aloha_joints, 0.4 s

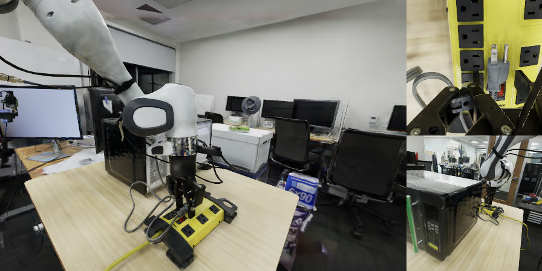R joints 10 35 -33 -119 22 148 149, 531 -264 59, -1 -12 -99, -11 -99 12, 47. Camera 224 -530 380, 79 57 -24, 59 -80 5
[0.166, 0.613, -0.577, -2.071, 0.391, 2.588, 2.607, 0.53]

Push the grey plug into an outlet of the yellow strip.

[0.167, 0.631, -0.582, -2.047, 0.406, 2.568, 2.574, 0.00]
